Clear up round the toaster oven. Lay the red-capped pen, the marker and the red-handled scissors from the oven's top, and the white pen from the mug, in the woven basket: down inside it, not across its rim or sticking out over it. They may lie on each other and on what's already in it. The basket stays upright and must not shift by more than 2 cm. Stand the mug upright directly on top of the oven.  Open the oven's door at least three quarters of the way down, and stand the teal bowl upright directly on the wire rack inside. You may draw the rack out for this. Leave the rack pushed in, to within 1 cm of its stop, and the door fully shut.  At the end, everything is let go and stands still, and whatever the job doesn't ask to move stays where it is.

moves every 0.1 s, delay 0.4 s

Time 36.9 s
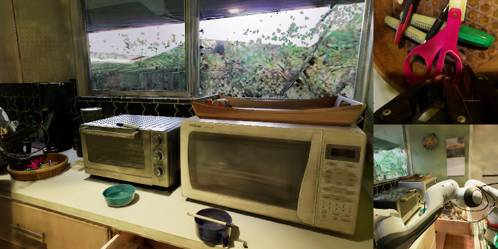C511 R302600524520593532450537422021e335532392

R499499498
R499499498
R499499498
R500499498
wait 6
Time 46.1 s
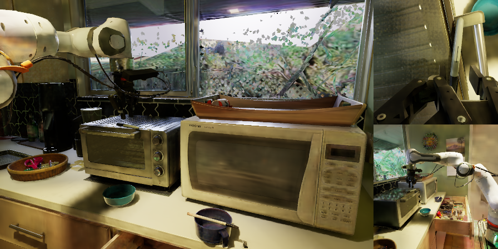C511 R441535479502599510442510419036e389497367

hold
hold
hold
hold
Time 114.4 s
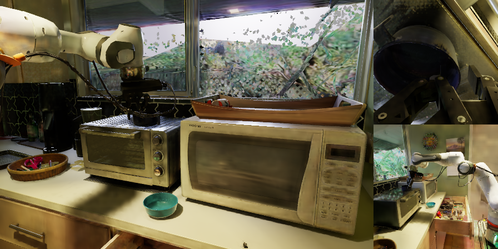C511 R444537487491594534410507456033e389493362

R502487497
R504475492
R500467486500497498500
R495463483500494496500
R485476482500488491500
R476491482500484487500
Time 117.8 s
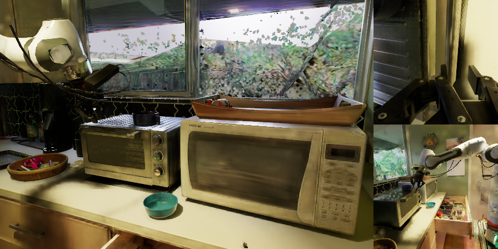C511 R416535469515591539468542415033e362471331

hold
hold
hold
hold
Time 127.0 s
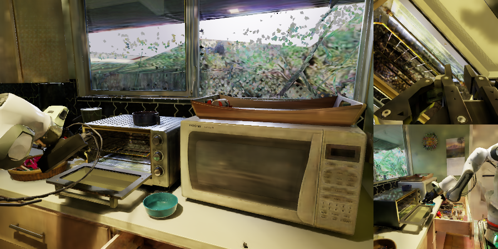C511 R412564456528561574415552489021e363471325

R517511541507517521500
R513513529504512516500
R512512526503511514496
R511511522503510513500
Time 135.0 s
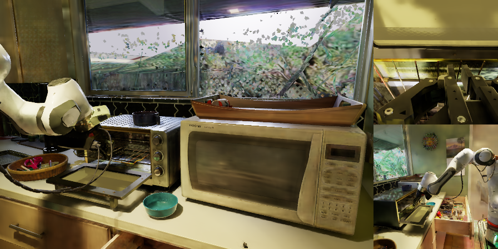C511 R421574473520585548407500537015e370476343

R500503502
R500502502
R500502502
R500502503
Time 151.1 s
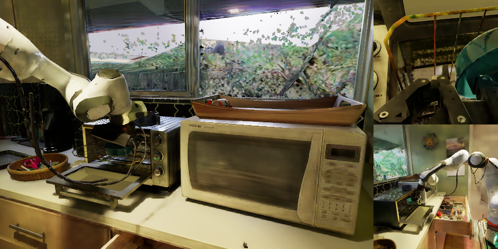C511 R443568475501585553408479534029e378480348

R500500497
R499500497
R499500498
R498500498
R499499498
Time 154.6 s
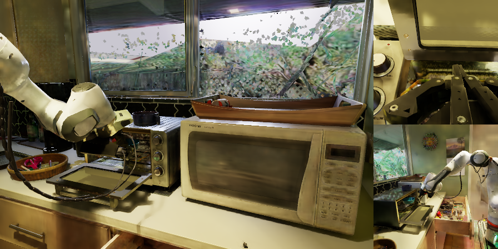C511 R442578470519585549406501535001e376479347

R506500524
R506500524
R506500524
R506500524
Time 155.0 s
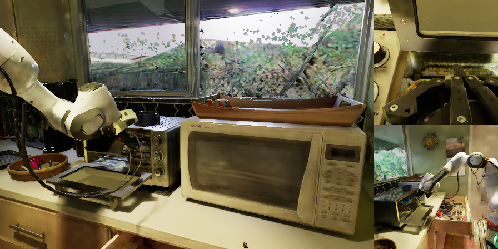C511 R444578475519585549406500534001e379481350

R505500522
R504500519
R503500517
R502500515
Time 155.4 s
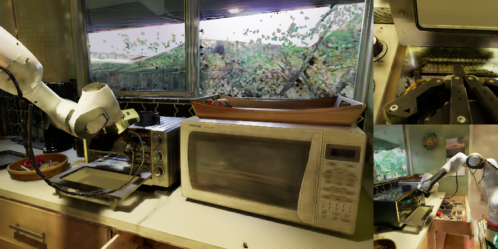C511 R445578477518585549406501534001e380482352

R502500514
R502500512
R501500510
R500499506
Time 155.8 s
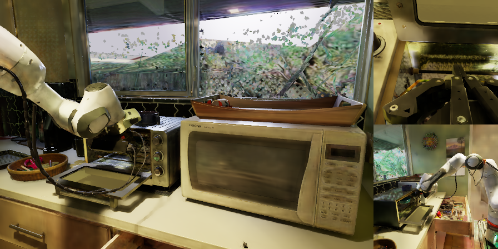C511 R446578479519585550406500535001e380483354

R500498504
R501497502
R501496502
R501496502
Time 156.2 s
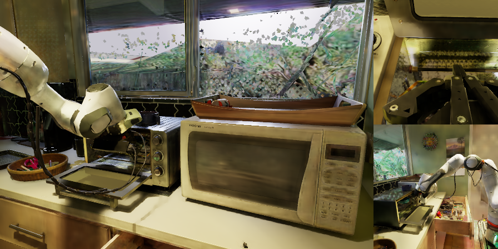C511 R446579481519585550407500536001e381484355

R501496502
R501496502
R501496502
R501496502
R501496502
R501496502
R496492490
R492488478
R489485464502503499500
R485483450501506500500
R482484439500509500500
R482492429499510501500
R482502422498511501500
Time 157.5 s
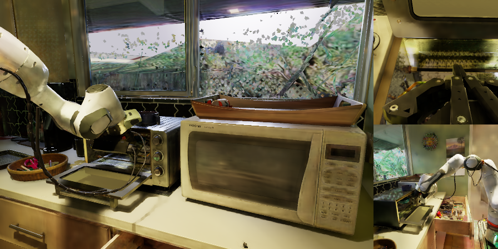C511 R446578481520584551407500536001e380483353

R483510420497512501500
R484515419497512501500
R484517419497512502500
R484518421498511502500
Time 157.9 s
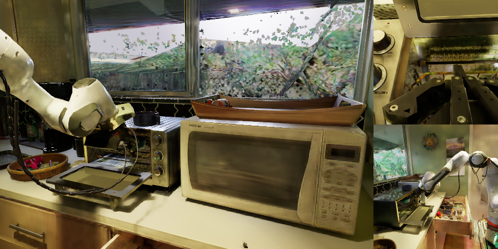C511 R445571470527581552411500546001e374477344

R485517421498510502500
R486517420498509501500
R487517420498509501500
R487517420498508501500
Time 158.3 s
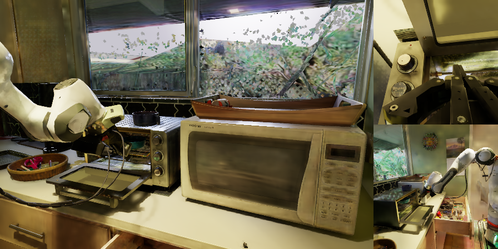C511 R444571457533580550416500555001e370474336

R486517421498507501500
R485517423497506501500
R484518423497504501500
R485520423497503500500
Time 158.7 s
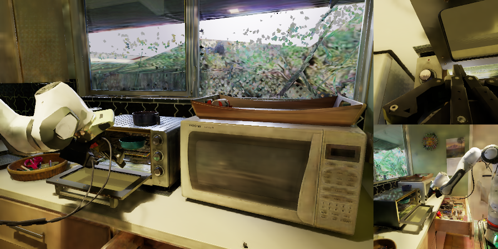C511 R443573440538579549422499562001e365471326

R485521425498502500500
R488532436497499500500
R489542449497496500500
R491552468496494500500
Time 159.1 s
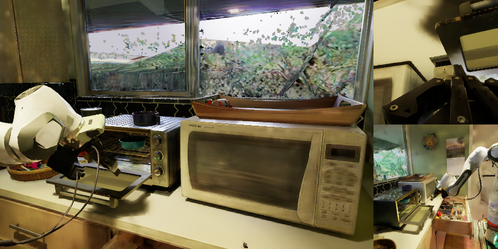C511 R443574427540578548424498565001e361470319

R492555483495492501500
R494555492495492501500
R496550494495493501500
R498543495495494501500
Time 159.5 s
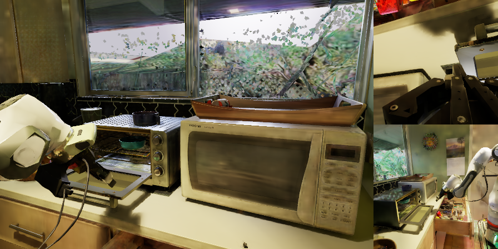C511 R442580416540576551423498564001e361470317

R498537496495494501500
R499531495495494501500
R498527493496496501500
R497525492497497502500
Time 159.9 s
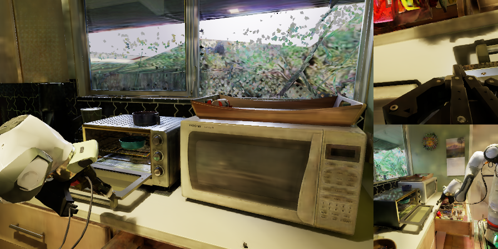C511 R442591418537576553419499559001e368471325

R495524492497497502500
R494523492497497502500
R495523491497498502500
R495520490497499502500
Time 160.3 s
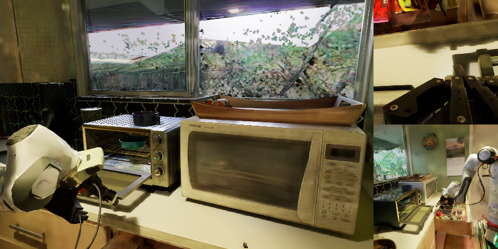C511 R443595419535577554416500555001e373473330

R495517488497500502500
R495514487497500502500
R494512486497500502500
R494511486497501502500
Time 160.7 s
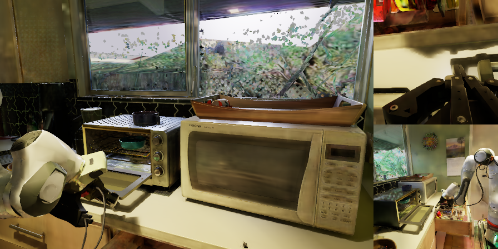C511 R444598421534577555415500552001e376474333

R494512485497501502500
R494511486497501502500
R494509487497501502500
R496505490
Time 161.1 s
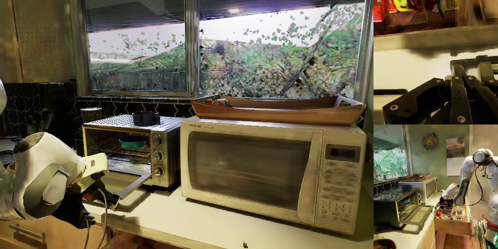C511 R444599421533577555415500552001e377474334

R498501494
R499499497
R499497499
R499497500
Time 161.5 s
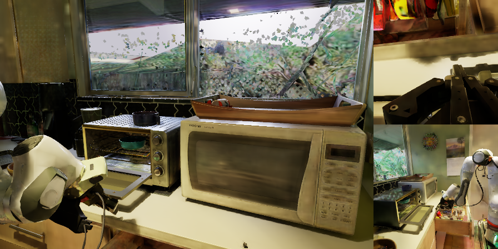C511 R443602418532578553415499553001e377475334

R499496500
R499497500
R499498500
hold
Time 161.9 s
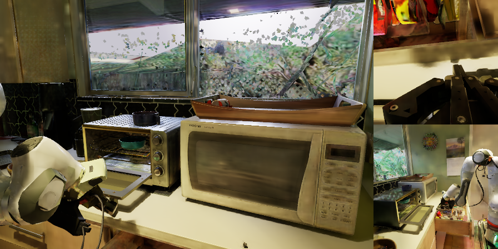C511 R443602417532579552415500553001e377474334

hold
hold
hold
hold
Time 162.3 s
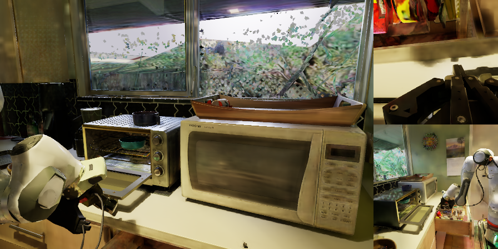C511 R442601417532579552415500553001e377474333

hold
R503500509500501500500
R506501517500503500500
R510501528500504500500
R514501537500504499500
R513503532500503499500
R511506524499503499500
R509500513499503499500
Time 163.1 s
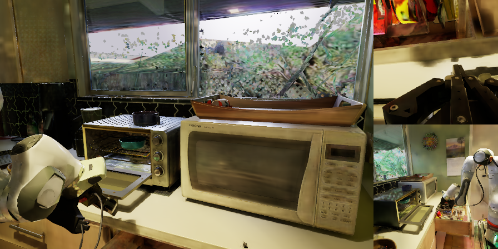C511 R443601419533579551417499555001e376474334

R507492507499502498500
R507478506499502498500
R507465506499502498500
R509445512
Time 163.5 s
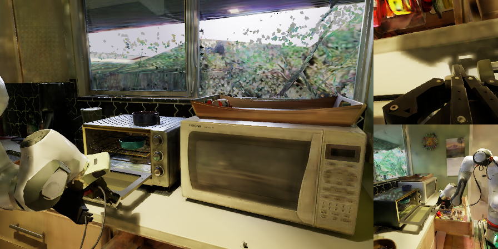C511 R444600425535579550419498559001e375474336

R510429518
R511428524501498498500
R511434527501496498500
R510448528500495500500
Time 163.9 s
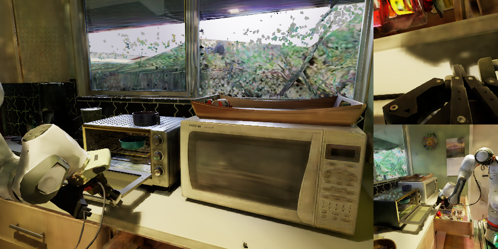C511 R445595425536580548421499561001e372473332

R510460527498494501500
R510468528497494502500
R511471531497494502500
R512473532497493502500
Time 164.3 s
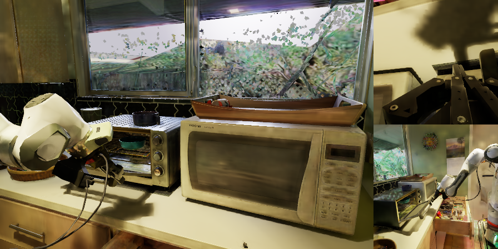C511 R447576430536580548420500560001e366471323

R512475533497493502500
R512480532497493501500
R512485532497493501500
R513489533497493501500
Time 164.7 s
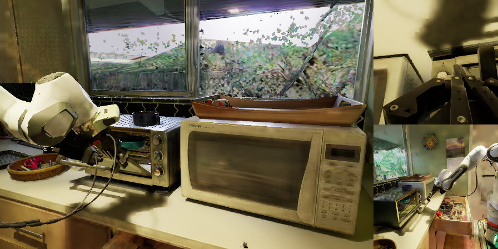C511 R449566435532582547418499557001e366470320

R513491533496493501500
R514492534496492500500
R514493535497492500500
R514494536497491501500
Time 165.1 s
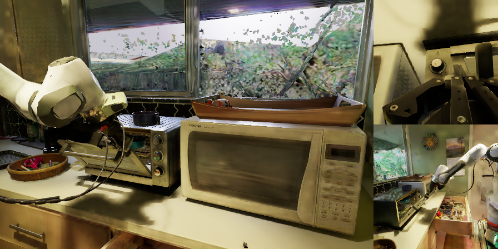C511 R450559441527585546414499552001e367471322

R514495536497491501500
R515496536496491501500
R515497537496491500500
R515498537497491500500
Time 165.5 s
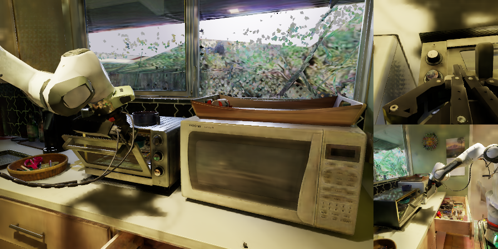C511 R452556446523586545412499547001e368471326

R515499538497492500500
R515501537497494500500
R515501536497496500500
R513503532498497500500
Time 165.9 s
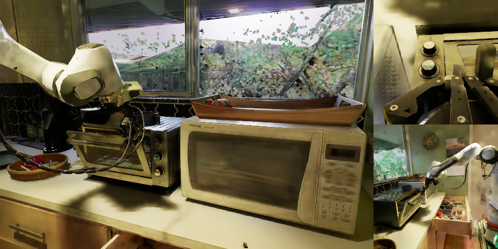C511 R454553452518588544409499540001e370473332

R512504529498497500500
R512504526
R511504525
R511504524
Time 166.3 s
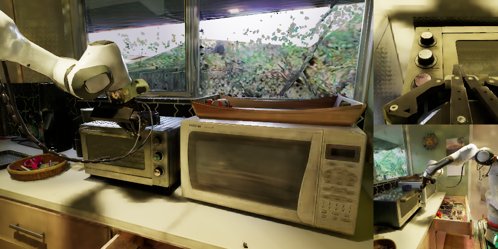C511 R457552458516590541407500537001e372475339

R510504524499498500500
R510504524
R509504522
R508505519
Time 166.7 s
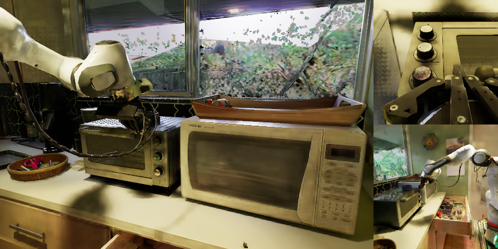C511 R458552461516590540407500537001e373476343

R506505516
R505505515
R504504514
R504504514
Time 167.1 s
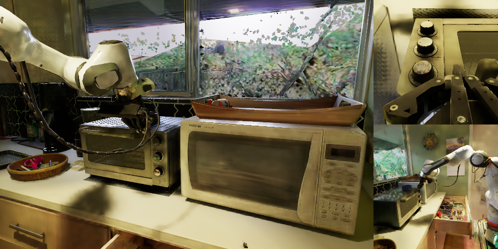C511 R459552463516591539407500537001e374477345

R504505512
R504504509
R502502505
R501499503
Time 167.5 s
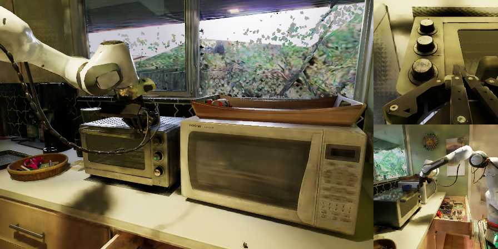C511 R460552465515591540407500537001e375478347

R500498504
R500498504
R500498504
R500498504
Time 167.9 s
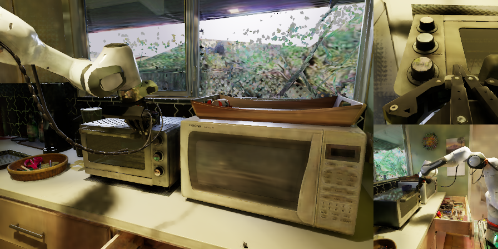C511 R461553466515591539406500535001e375479349

R500498504
R500498504
R500498504
R500498504
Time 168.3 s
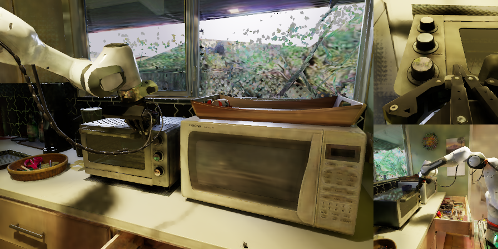C511 R461553466515591539406500535001e375479348

R500498504
R496489495
R493481486
R488468472
R483456457
R477452442499500500514
R471457428498501502510
R473476437497501503540
R474487442497501503540
R476496448496501503540
